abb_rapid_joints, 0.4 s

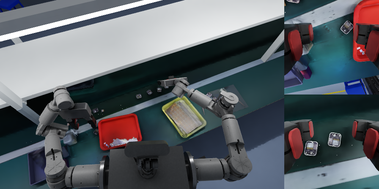R joints -7 83 5 -54 -123 -59 -134, 784 -216 66, 61 10 -79, 13 -99 -3, 106. L joints -149 -63 127 -111 -73 133 -66, 377 426 122, -3 0 -100, -2 -100 0, 106. Camera -115 13 1293, 53 -1 -85, -5 -100 -2
T_ROB_R: MoveAbsJ [-6.5,82.8,4.6,-54.0,-122.5,-59.4,-133.7], vmax, fine, tool0;
T_ROB_R: g_MoveTo 106.0;
T_ROB_L: MoveAbsJ [-148.9,-62.5,126.7,-110.8,-73.2,133.1,-65.5], vmax, fine, tool0;
T_ROB_L: g_MoveTo 106.0;

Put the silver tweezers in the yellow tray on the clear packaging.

T_ROB_R: MoveAbsJ [-21.6,63.9,14.0,-67.3,-134.4,-39.3,-142.3], vmax, fine, tool0;
T_ROB_R: g_MoveTo 105.8;
T_ROB_L: MoveAbsJ [-149.2,-62.8,126.9,-110.3,-73.0,133.0,-65.3], vmax, fine, tool0;
